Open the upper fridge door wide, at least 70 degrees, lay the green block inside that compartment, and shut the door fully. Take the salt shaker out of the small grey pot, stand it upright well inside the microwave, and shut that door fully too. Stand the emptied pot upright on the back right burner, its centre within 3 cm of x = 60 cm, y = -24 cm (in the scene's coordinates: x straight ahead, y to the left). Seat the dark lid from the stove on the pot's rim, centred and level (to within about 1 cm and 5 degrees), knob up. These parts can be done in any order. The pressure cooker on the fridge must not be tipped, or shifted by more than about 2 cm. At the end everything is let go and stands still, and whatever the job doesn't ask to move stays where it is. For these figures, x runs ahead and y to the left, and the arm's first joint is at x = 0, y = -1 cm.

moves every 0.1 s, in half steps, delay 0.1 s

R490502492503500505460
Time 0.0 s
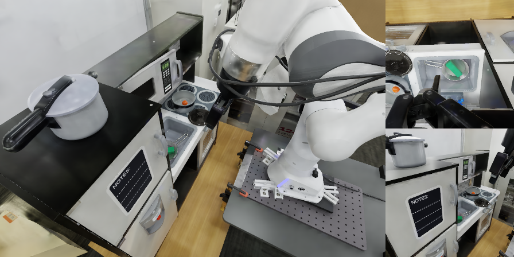C549 R514598344481597514451502413089e647543325

R479502487504498508460
R450506466510496520460
R427510448515496530472
R402516427518494542487
R390522412518494546500
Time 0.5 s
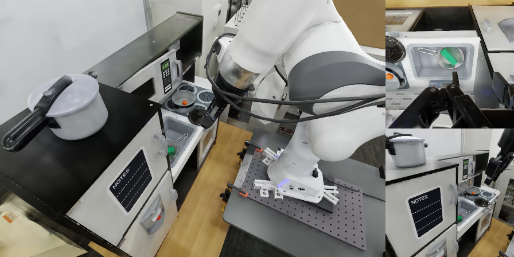C549 R506598340470594519453503412046e647544323

R393524415516492546500
R399526424514494541500
R412532454509496530500
R418538479508498522500
R427548505502500511500
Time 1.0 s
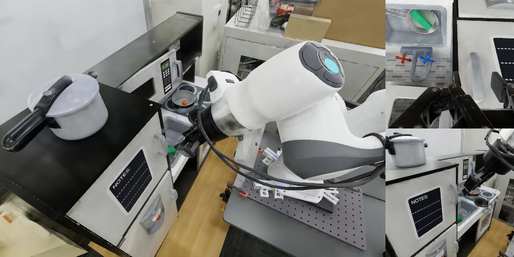C549 R489602326445579526458501409044e643543318

R433556517
R445550519
R454542516
R470526509
R480512502
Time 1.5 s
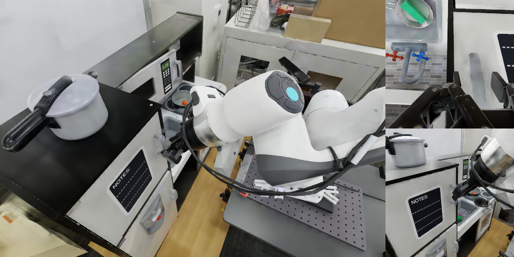C549 R480610328442577527458500409044e633539314

R488502498
R491496497
R491494497
R491496497
R492496499
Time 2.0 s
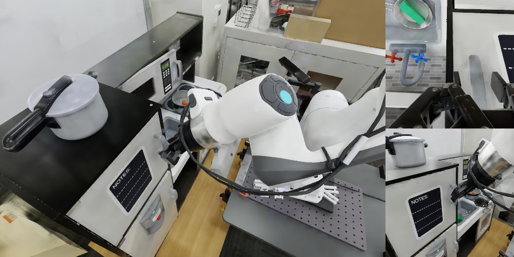C549 R478612328442577527458500409044e630537315

R494498500
R494498500
R496500499
hold
hold
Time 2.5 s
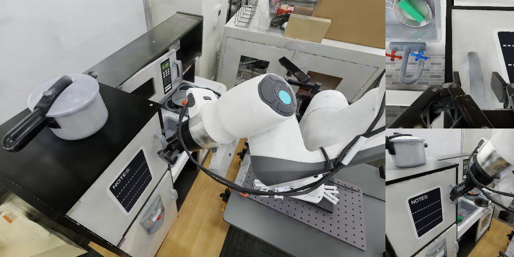C549 R477612328442577527457500410044e629537314

hold
hold
hold
hold
R502500501502500501478
R502500501502500501478
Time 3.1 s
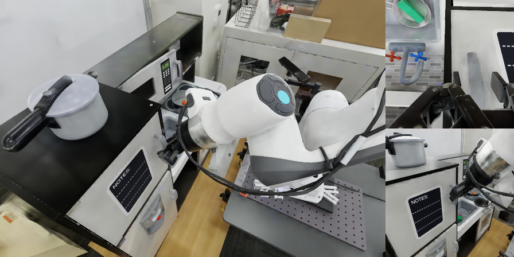C549 R477612328442577527458500409044e629537314

R502500501502502501479
R501500503500502500494
R501498504
R501498504
R501498503
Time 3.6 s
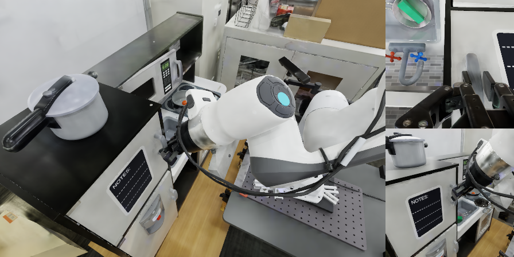C549 R477612328442577527457500410022e629537314

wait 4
R502498501500500500494
R502498501500500500494
R502498501500500500494
hold
hold
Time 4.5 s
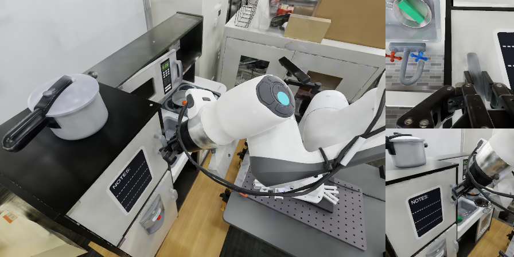C549 R477612328442577527457500410018e629537314

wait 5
R513498494500500500482
R525498487500502500482
R551498469500504500482
R576498450500506500490
R593498430500506500490
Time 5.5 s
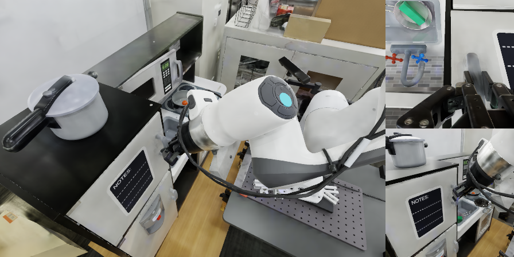C549 R479612327444578528455500410018e631538314

R600498416502504501490
R595498407501504503490
R585498404501504504490
R571498402501504504490
R563498401501506503490
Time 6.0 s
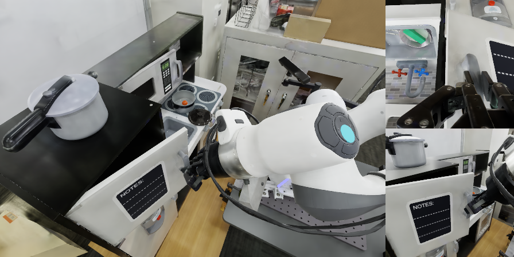C549 R494612311446579530451500413018e645546315

R549498405
R538498407500504500490
R527498427
R517498443499500497490
R510498465
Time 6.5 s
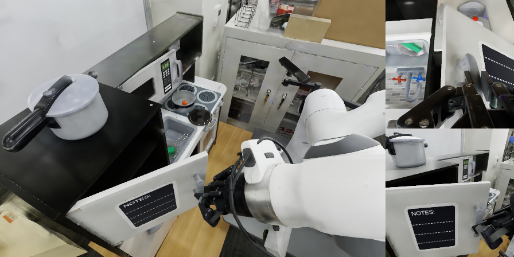C549 R502612295447578532448500415017e649550314

R504498480
R502498488499498497514
R501498490501498498512
R501498492501498498512
R499498496501498498505
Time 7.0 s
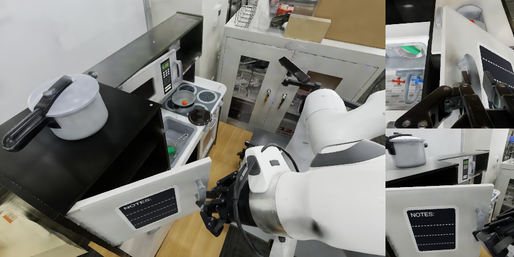C549 R503612292447579532447500415024e649551314

R497502503
R495504509
R497502509
R498502506
hold
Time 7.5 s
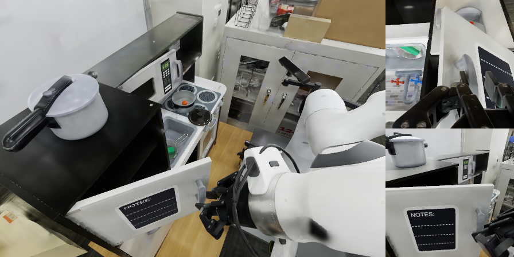C549 R503612291448579532448501415029e649551313

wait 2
R511498498499496502500
R521498494499492502500
R547496486498484499500
R572494480497476497500
R581492498494470494479
R584492520492470491479
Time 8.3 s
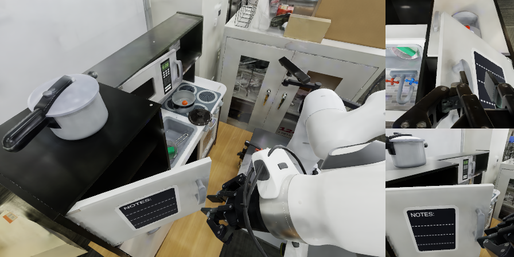C549 R507611288447580528455501411028e653552317

R577494560494468487480
R567500588492466485495
R551504606495460484500
R538510612495456484500
R512514608496452486500
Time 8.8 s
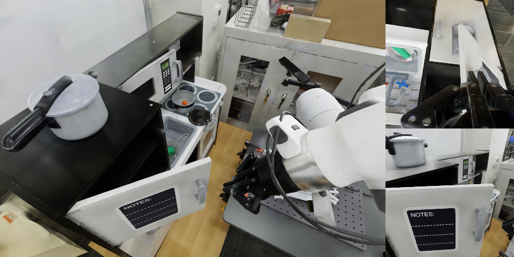C549 R518608299448584513476500403008e663556336

R490518604499448491500
R467518597502446494500
R452522592503448497500
R428526569504454495500
R408530547504458493500
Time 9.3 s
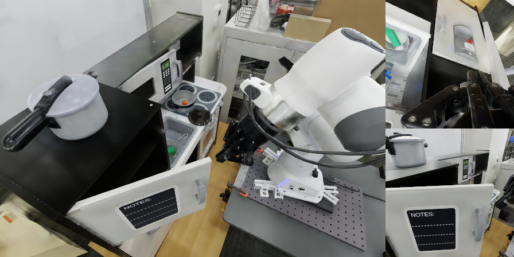C549 R514607318449586495508499400008e663555348

R381538521505466491500
R358544503504472487500
R351546490505476485500
R350546483506478483500
R375546470506482483500
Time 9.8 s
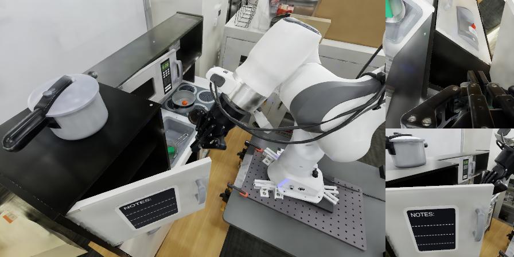C549 R496607324448584485527500404008e647540351

R401544460505486485500
R446540435504492489500
R482534416503496491500
R514530395503500492500
R531528382503504492500
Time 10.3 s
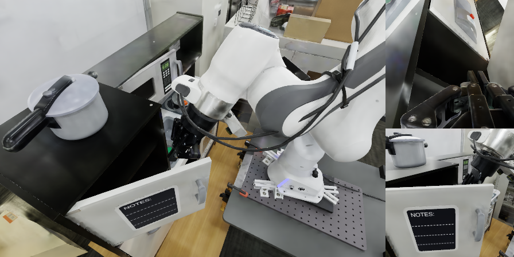C549 R484609318452586483534500406008e628529351

R535528377503508492500
R535526377502512494500
R526524378502514494500
R518522379504514495500
R504522389504514495500
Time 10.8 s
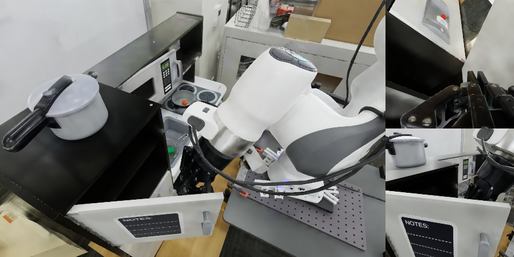C549 R491610294452586484530499405008e629529346

R491524396504516493500
R483530420503512492500
R477532437503510491500
R477534461502506488500
R480532477501506490500
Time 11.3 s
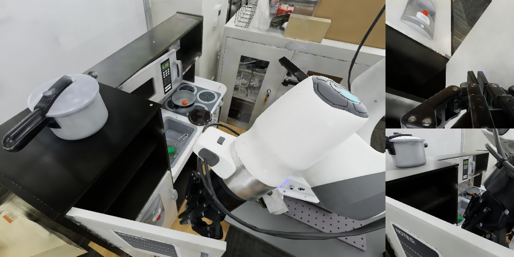C549 R492609279449585488524500403008e628529340

R484532484501504490500e451486488
R487530487503504491500
R490530486503504491500
R492530485501502490500
R492528487501502492500
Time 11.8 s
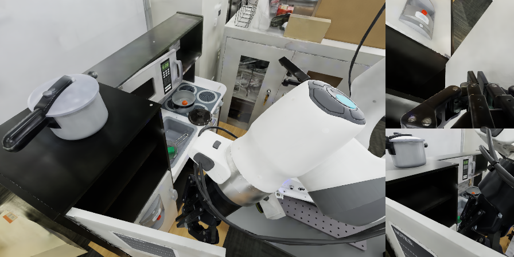C549 R491609278450586489523501403008e626528339

R492526491501502492500
R496522494500500494500
R499514497
R500504500
R501498503
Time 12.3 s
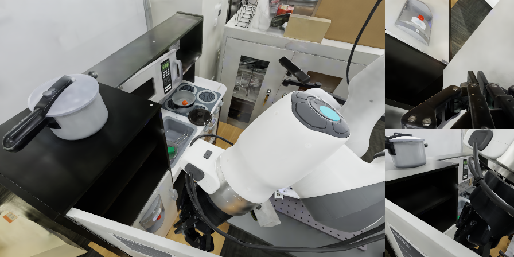C549 R490613276453588489522500402008e621527338

R503494505
R503494505
R503494505
R503494505
R503494505
R503494505
R503494505
R504496506
R505496504
R505498504
R505500504
